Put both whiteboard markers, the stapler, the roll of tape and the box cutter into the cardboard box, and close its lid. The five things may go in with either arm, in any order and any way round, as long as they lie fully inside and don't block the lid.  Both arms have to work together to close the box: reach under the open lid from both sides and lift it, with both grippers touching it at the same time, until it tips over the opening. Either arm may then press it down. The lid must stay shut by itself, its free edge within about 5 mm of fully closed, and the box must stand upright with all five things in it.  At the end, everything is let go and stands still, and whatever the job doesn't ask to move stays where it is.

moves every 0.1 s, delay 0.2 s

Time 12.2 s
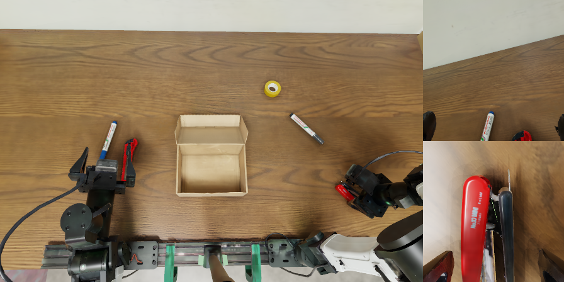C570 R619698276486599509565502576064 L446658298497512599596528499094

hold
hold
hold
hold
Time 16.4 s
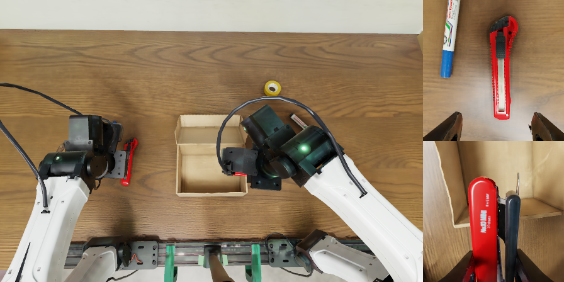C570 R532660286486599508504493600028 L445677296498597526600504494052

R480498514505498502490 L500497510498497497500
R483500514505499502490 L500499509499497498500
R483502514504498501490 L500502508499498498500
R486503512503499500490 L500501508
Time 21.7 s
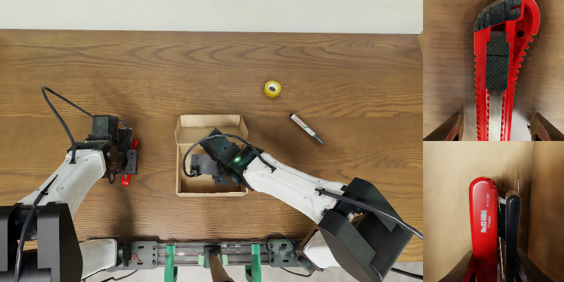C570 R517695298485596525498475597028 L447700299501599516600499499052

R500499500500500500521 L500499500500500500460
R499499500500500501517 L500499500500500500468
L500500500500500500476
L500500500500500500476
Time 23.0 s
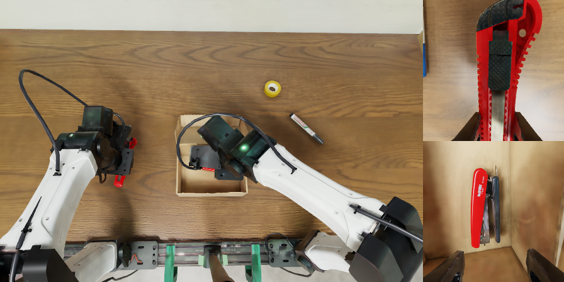C570 R519672297490597520504480598048 L449681294502599512598501481025

R531471514499513506500 L521469505507522500490
R533482512498511505500 L523472504507521499490
R533489513498510505500 L525474503507520499490
R535494512498508505500 L526475501506520499490
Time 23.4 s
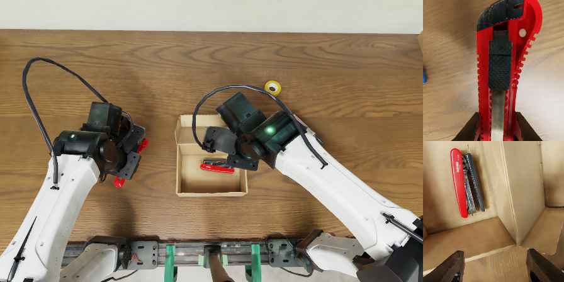C570 R529664302490597521520482596048 L456674293503599514591503459025

R537499509497507504500 L527475501506519499490
R539503506496507503500 L528476500506519499490
R538505506496506503500 L527477500506519499490
R538506506496506503500 L527477499506519499490
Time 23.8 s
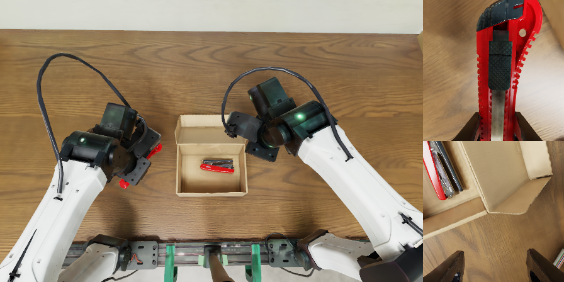C570 R542663307490597521534484593048 L464669290505599514581504441024

R538506506496506503500 L527477499506519499490
R537506506496506504500 L527477499506518499490
R537507506495506504496 L527477499506518498490
R537510507495506504500 L528477499506518498490
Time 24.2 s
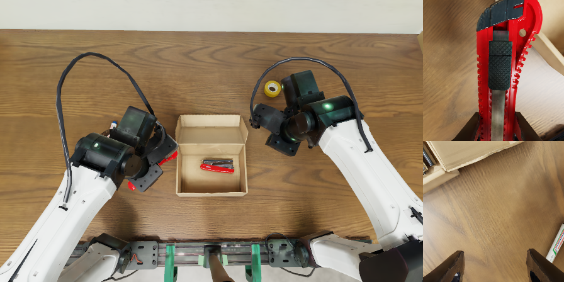C570 R556665311490598519546487588048 L472665287508599514568505427024

R536512507494505503500 L528478499506518498490
R536512509494505503500 L529481501505518499490
R536511511495506503500 L530483502504519499490
R535508514496506504500 L531486503504518500490
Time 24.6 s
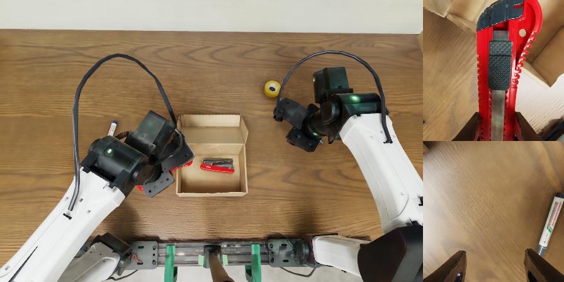C570 R569668313490598516555492583045 L481661284511598515553507416024

R534508518497506504500 L531491507504519500490
R532510522497507504500 L531494510504519500490
R530512522497507504500 L531496513504519499490
R525516527498506504500 L531499517504519499490
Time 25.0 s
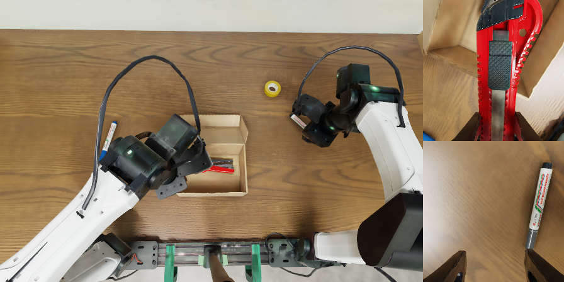C570 R582672318490599512564497577045 L490660284512598513536508407024

R520518530499506503500 L528501518504519499490
R515519531499505503500 L526502518503518499490
R511514524499504503500 L521500515503515498490
R507506516501503503500 L520500516503513497490
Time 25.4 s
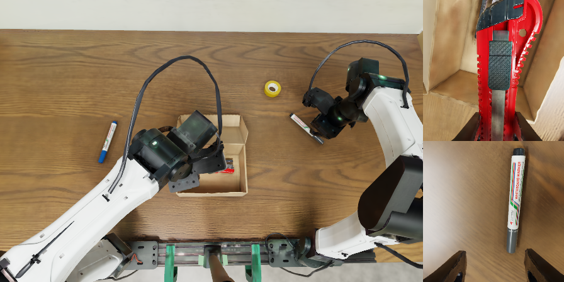C570 R589679325489599509569501572045 L497663288512599512520510403024

R504500510502502502500 L519500516503511497490
R503498508502501502500 L519501516502510497490
R502498507 L518500514502509497490
R502498507 L517498513502508496490
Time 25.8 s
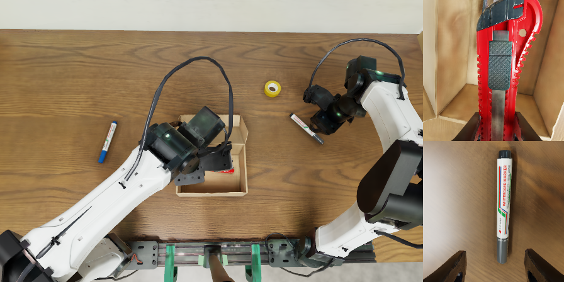C570 R590681327489599508571502571045 L500666291512599512511511401024

R502498507 L516497512502507496490
R502499506 L516497512502506496490
R501501503 L516498511501506496490
R500502501 L516498511501506496490
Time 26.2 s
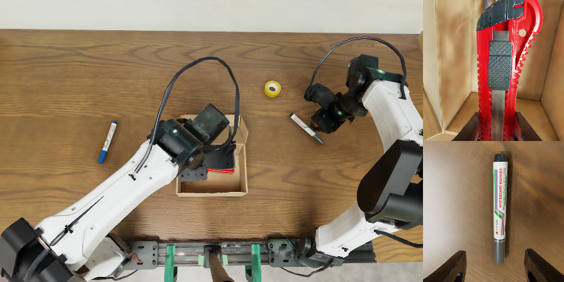C570 R590680329488599510571502570045 L502668293512599512506512401024

L515496510501505496490
L513494508501504496490
L512493507501503495490
L512493506501503495490
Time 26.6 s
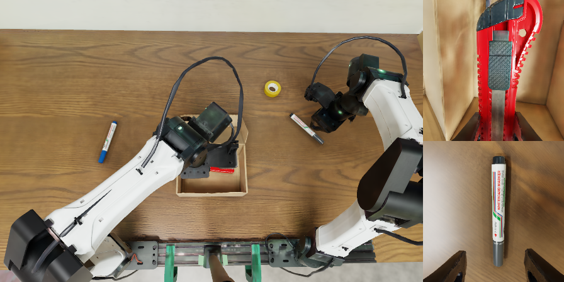C570 R590681329487599509571502570045 L503669294512599512503512401024

L512493506501503495490
L511493506501503495490
L509494505501502496490
L505497503
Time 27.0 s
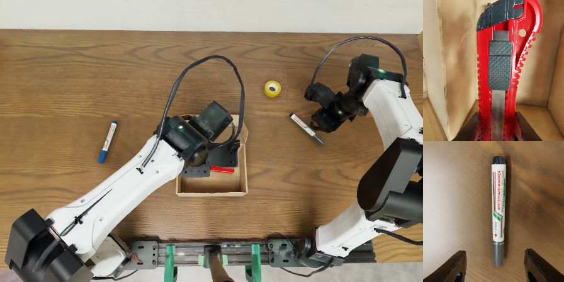C570 R590681329487599509571502570045 L504668295514598513502512401024

L502499502
hold
hold
hold
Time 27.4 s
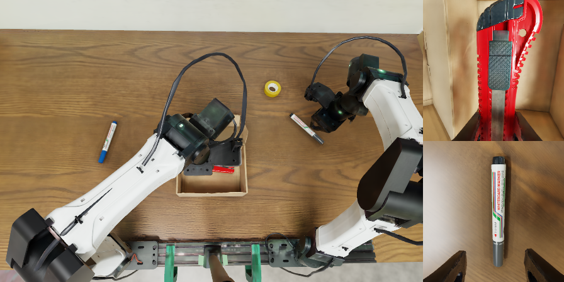C570 R590681329487599509571502570045 L506667296516598512501513401024

hold
R501512501 L502515501503500501490
R502525502 L505529503507500501490
R502534497 L500543498507499503490
R499537488495500501500 L492547491504498506490
R498531487495500501500 L490541492503497506490
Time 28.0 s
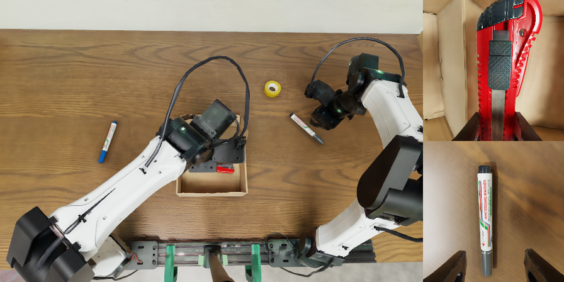C570 R591685333488598514572498570045 L510672299522595521499521402024

R498524489496500501500 L489534493502497506490
R498520490496500501500 L489530493501497506490
R498519489496500501500 L489527493501497506490
R498517489496500501500 L489524493500497505490
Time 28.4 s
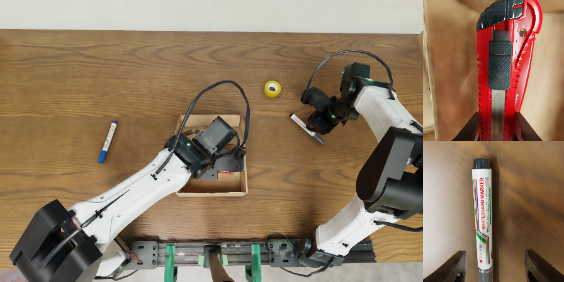C570 R592692332488598513572499570045 L511681299521594525499526403024

R497515489496500501500 L489522493499497505490
R497514489496499501500 L489520493499497505490
R497514489496499501500 L489520493499497505490
R497515489497499501500 L489520492499497505490
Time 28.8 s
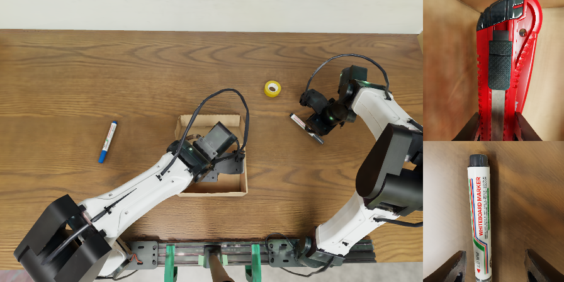C570 R592695332488599512572500569045 L511685299521594527499527404024

R497514489497500501500 L489519492498497505490
R497511489496500501500 L489516492498497504490
R497509489496500501500 L489513493498497504490
R497508490497500501500 L489511493499497504490
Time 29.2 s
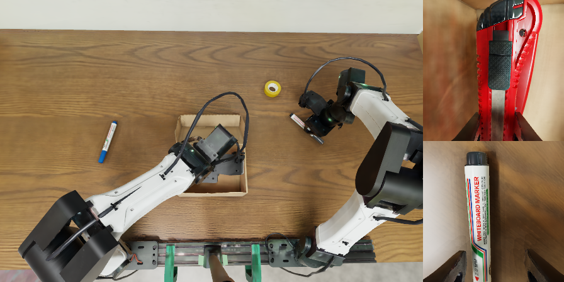C570 R592697332488599512572500570045 L511688299520594527499527404024

R497507490497499501500 L489511493499497504490
R497507490497500501500 L489511493498497504490
R498505492 L489511492498498504490
R498503494 L492508494499498503490
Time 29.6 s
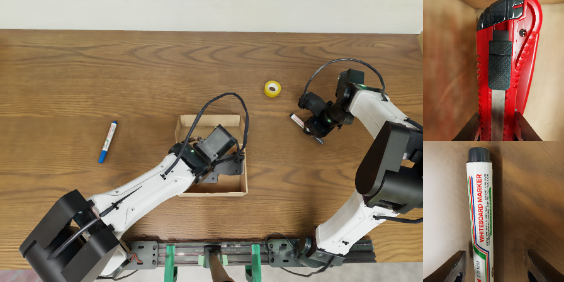C570 R592698331488599511572501570045 L511689299520594527500527404024

R499501497 L494505496
L497502498
hold
hold
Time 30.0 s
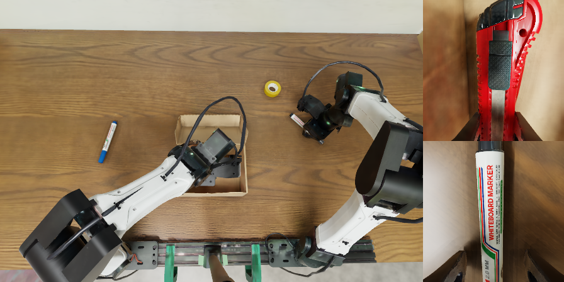C570 R591699330487599510572502570045 L508691297516595526501526403024

hold
hold
R500499500500500500460 L501499500500500500514
R500499500500500500460 L501498501500500500513
R500499500500500500480 L501498501500500500511
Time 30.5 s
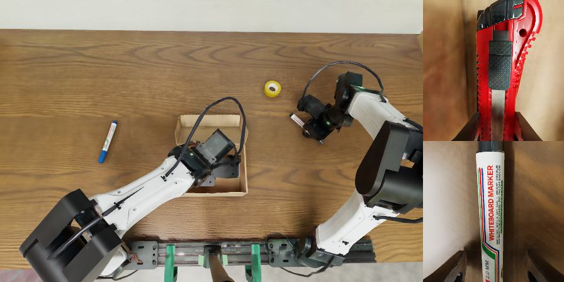C570 R591699330487599510572502570021 L508691297516595526501526403025

R500499500500500500487 L501498501
R500499500500500500487 L501498501
R500499500500500500487
R498480498500498500490 L501478501
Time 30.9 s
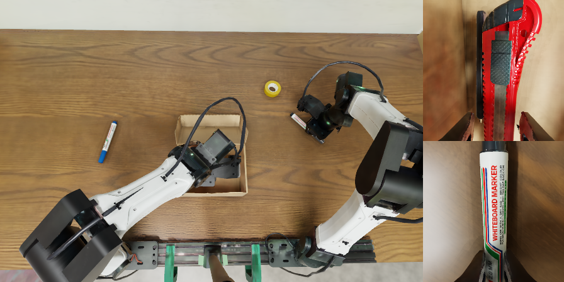C570 R591699330487599510572502570014 L508691297516595526501526403036

R495461496 L501457501
R488444495502493499490 L507436507502494496500
R482431499507488498490 L511425511504488492500
R476439497508486498490 L505435512504483492500
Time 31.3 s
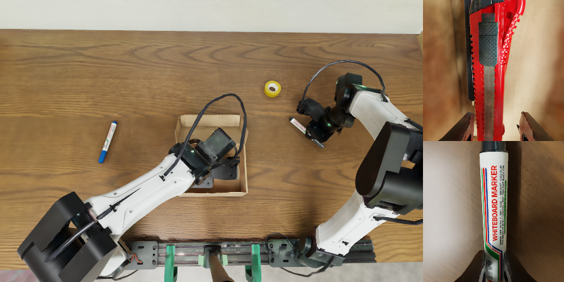C570 R590694324485599501571510570014 L506683295511597521501521402036

R470453493507486499490 L497448510502481493500
R470466489505487500490 L491457510501481494500
R469472484504488500490 L481472512501481494500
R467475479503488500490 L471484516501481494500
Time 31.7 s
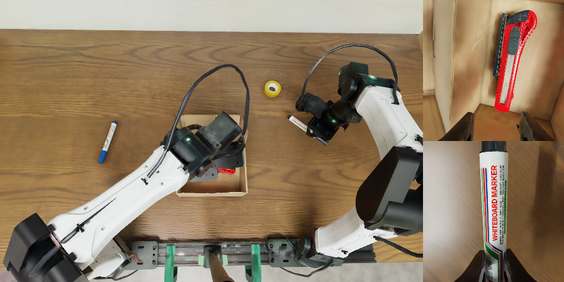C570 R582679320485599502562508578014 L506667295511597522516520403036

R465478476502489501490 L464494515500481495500
R465480476502489501490 L461503510498482496500
R466480475501490501490 L459509507497483496500
R467481475501490501490 L462510506497484496500
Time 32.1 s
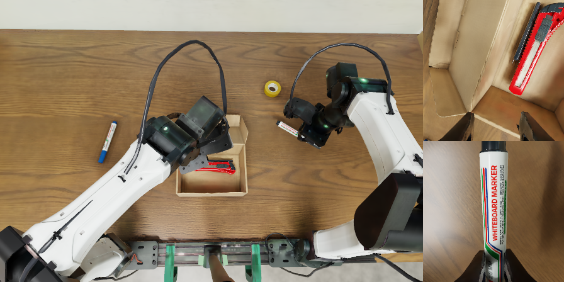C570 R572673313484599500551508585014 L495663301509596526537521409036

R467481475501491501490 L463510507497484495500
R466481474501491501490 L464510507497484495500
R466482474501492501490 L464510507497485495500
R467482474501492501490 L465510506497485495500
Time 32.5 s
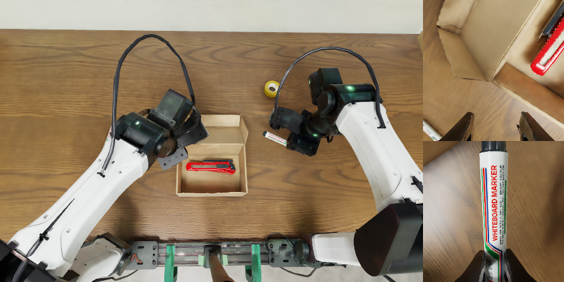C570 R561668304484599497540510591014 L481667304506597524554517417036

R467482473500492501490 L464510506497485494500
R468482473500493501490 L465510506498485494500
R467482474501493502490 L465510506498485495500
R466480475501493502490 L465511506498486495500
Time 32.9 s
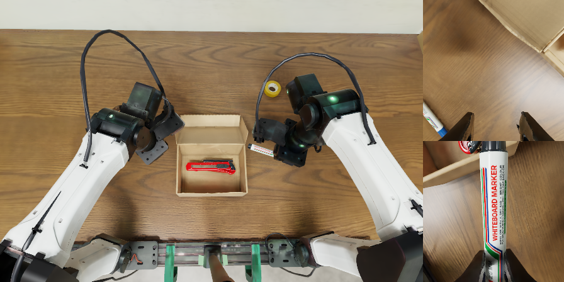C570 R550664295484598492529512595014 L468670307505597522569513429036

R467480476501493502490 L466512507497486495500
R463481480502493503490 L465514506496486495505
R460482485503493503490 L464517506495486495505
R460483486502494503490 L466516507496486495500
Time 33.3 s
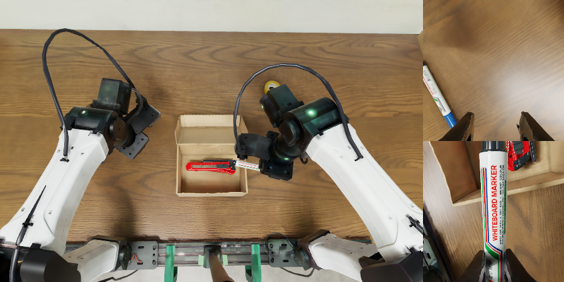C570 R540661286486598488518515597014 L456672309503598521581510443038

R459492495501494503490 L466515509497486495500
R459503504500494502490 L466512510498486495500
R462510508499494501490 L467510511499487495500
R471506509501496502490 L478504512501491496500
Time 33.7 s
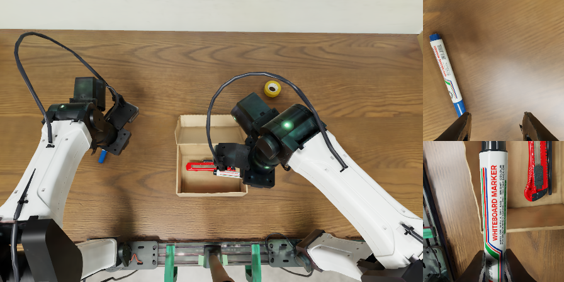C570 R528659282486598486508515598014 L443678310503599516590505457040

R476503511502497503490 L482501513502492497500
R478503513502497503490 L483500513502493497500
R478505514502497503490 L482501513501492497500
R481505512501497502490 L484502512501493497500
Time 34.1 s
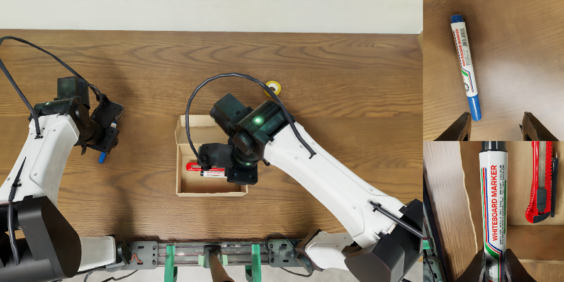C570 R522663285486598484505517599014 L436680311503599515594503466040

R483502510502497503490 L487501511502494497500
R483500510503496503490 L489500510502495497500
R484500509503496503490 L489499510502495497500
R484500509502496503490 L490499510502496497500
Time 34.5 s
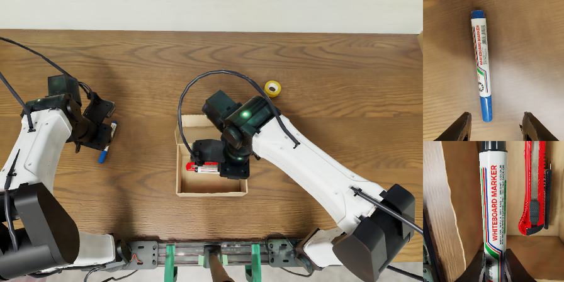C570 R519666287487598483504518598014 L432681312503599513596501472041

R485501508502496503490 L490500509502496498500
R485500508502497503490 L491500509502496498500
R487498506503497503490 L493499508502497498500
R488497505503497503490 L494498508502498498500
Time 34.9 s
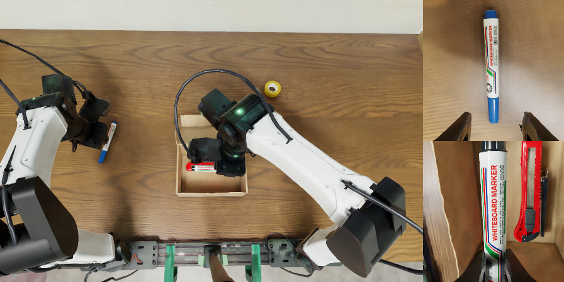C570 R517668289487597482502518598014 L430682313503599513597501475041

R490496504503497503490 L496498508503498498500
R490496504503498502490 L497498507503498498500
R490496504503498502490 L497499507502499498500
R490496504503498502490 L497499506502499498500
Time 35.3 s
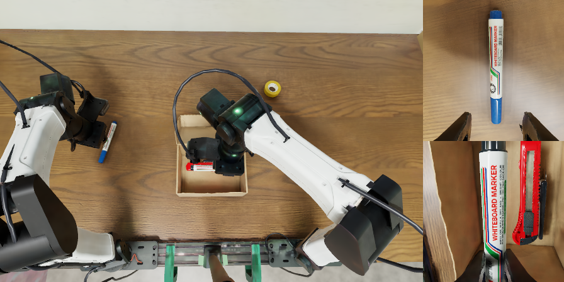C570 R517668289487598482501518598014 L429682314503599513597501477041

R493497504 L498499506
R496498503 L499499504
R498499502 L500499503
hold
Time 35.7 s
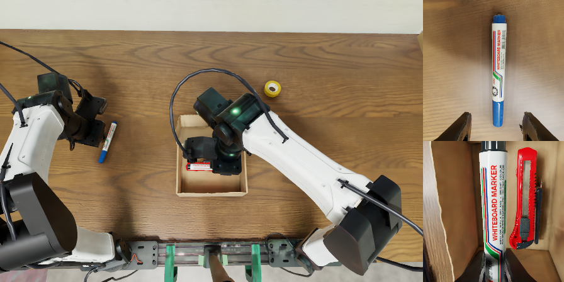C570 R514667290485598484500516599014 L428682315504599515597499478041

hold
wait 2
R501515498497500500490 L500510499
R501530496495500500490 L501520499
R504536492492500499490 L503525494
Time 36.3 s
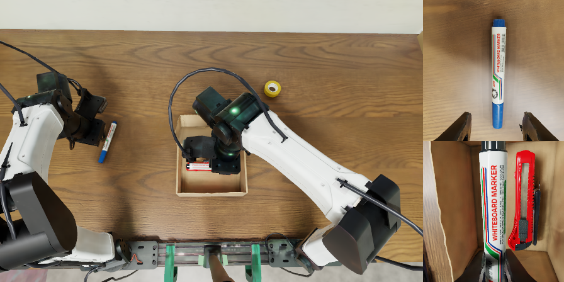C570 R513667291484598485499515599014 L428681316504598517597500478041

R508542487489500497490 L506533485495499499500
R507542487489500499490 L506534485495499499500
R507541487489500499490 L506533485495499499500
R508530488490501499490 L506526485494499498500
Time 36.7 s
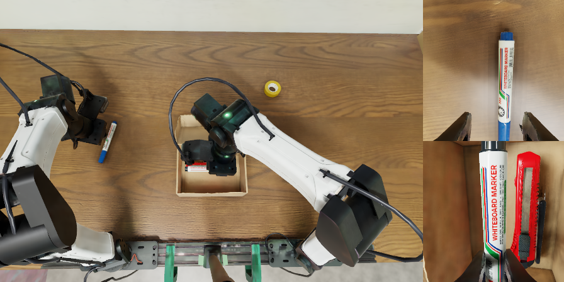C570 R512679290484597480498519598014 L427688318503598520598502478041

R508525490492501499490 L506521485494500499500
R507521492494502500490 L506518487496500499500
R507522492494502499490 L506518487496500499500
R509521491494502499490 L506517486495500499500
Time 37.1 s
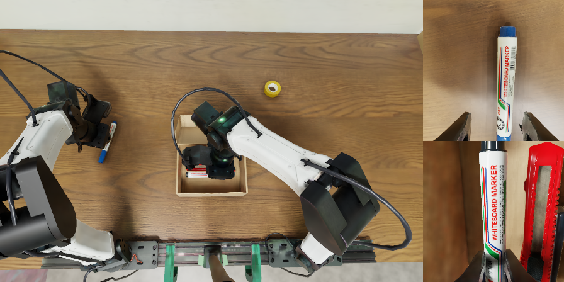C570 R512687289485596476497524597014 L427693318503598519598501478041

R508518492495502499490 L506516487495500499500
R509514492495501499490 L506514487496500499500
R508513493495501499490 L506514487496500499500
R508514493496501499490 L506514486496500499500
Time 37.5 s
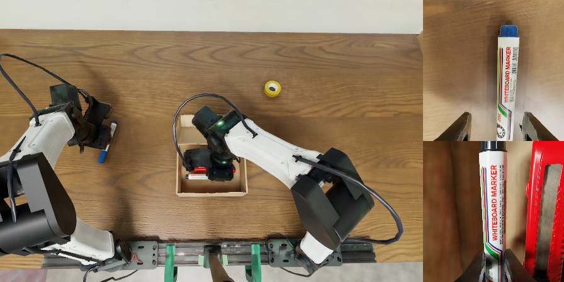C570 R512692288485595474497526597014 L427695318503598519598501478041

R508515493496502499490 L506515487496500499500
R509514492496502499490 L506515486495500499500
R509511492495502499490 L506513486495500499500
R509508492495502498490 L506511487495500499500
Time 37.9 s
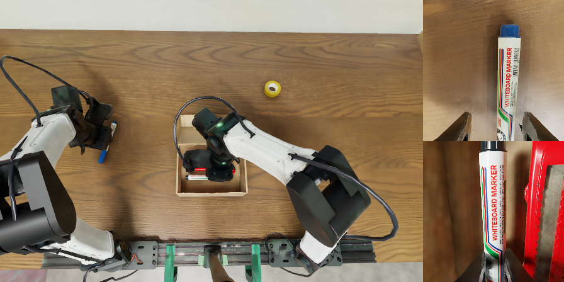C570 R512694288484595474497526597014 L427697318503598519598501478041

R509506493496502499490 L506510487496500499500
R508505493496502499490 L506510488496500499500
R508505493496502499490 L506509488496500499500
R508505494496502499490 L504507490497500499500
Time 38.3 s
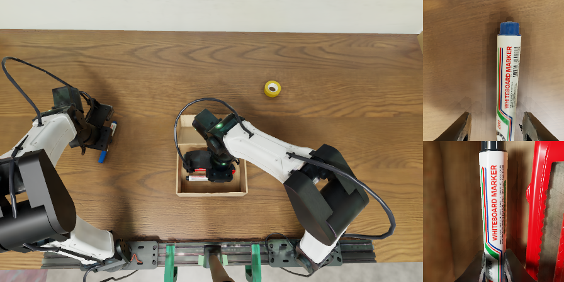C570 R512695288485595473497526596014 L428698317503598518598501478041

R507503495497501499490 L502504494
R504502496 L502502496
R502501497
R501500498
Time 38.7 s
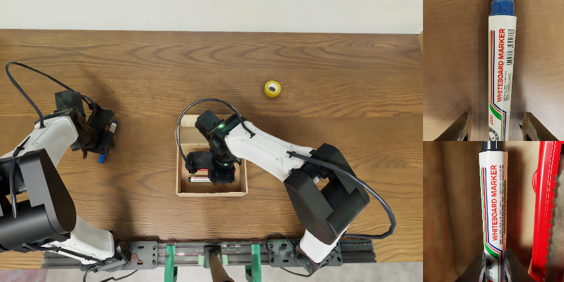C570 R514696287485595471498529596014 L428699314504599516598499479041

hold
hold
R500500500500500500514 L500499500500500500460
R500500500500500500514 L500499500500500500460
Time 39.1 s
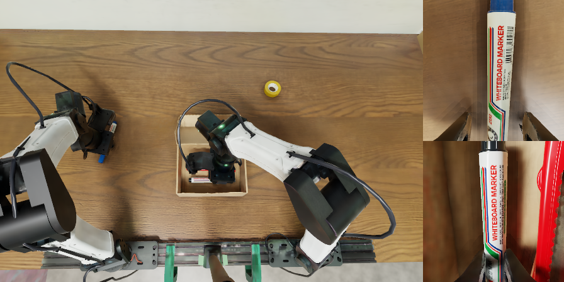C570 R514696287485594471498529596014 L429700314504599516598499479041

R500500500500500500511 L500499500500500500482
L500499500500500500486
L500499500500500500486
L500499500500500500486
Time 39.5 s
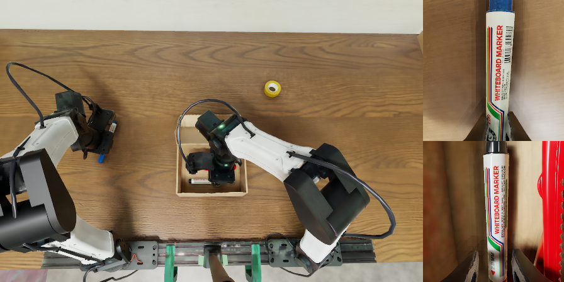C570 R514696287485594471498529596026 L429700314504599516598499479014

R500480500 L502483499
R500460500 L504466498500502500490
R496439505503501502500 L509452499502509501490
R489424513508503506500 L511442508506515501490
R489426514511504507500 L515447509508518501490
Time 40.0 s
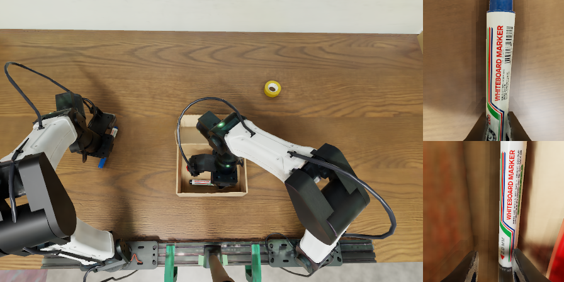C570 R517690283490593465500536593026 L431695308507599507598495479014

R491435512511506507500 L518458506508518501490
R494443508509507505500 L521465501506518500490
R500446512508508504500 L524469498505518500490
R505447518509509504500 L526470498506518499490
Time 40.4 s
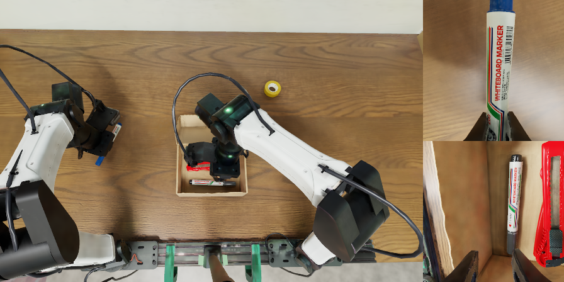C570 R515671286485594471502530595026 L437683306509599507593494463014

R508451520509508504500 L525472498507517499490
R515466527509508503512 L525474497506516499490
R521479532509507503512 L526476495506516499490
R528488535509507502506 L527478493505516498490
